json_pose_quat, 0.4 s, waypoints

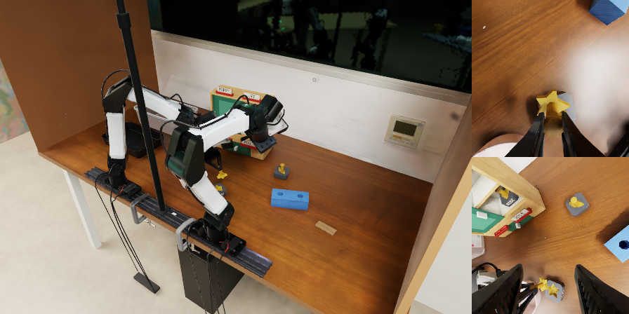R 294 -239 254, 61 26 -75, -24 -84 -49, 54. L 243 -78 107, 16 -46 -87, -62 -74 27, 18. Camera -598 -742 901, 67 47 -57, 57 -82 -1
{"right": {"position": [0.294, -0.239, 0.254], "rotation": [0.205, -0.915, 0.195, -0.287], "gripper": 0.054}, "left": {"position": [0.243, -0.078, 0.107], "rotation": [0.198, 0.920, -0.302, 0.153], "gripper": 0.018}}

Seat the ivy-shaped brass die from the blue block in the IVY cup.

{"right": {"position": [0.285, -0.304, 0.236], "rotation": [0.025, -0.950, 0.150, -0.273]}, "left": {"position": [0.221, -0.081, 0.103], "rotation": [0.090, 0.895, -0.419, 0.124], "gripper": 0.000}}
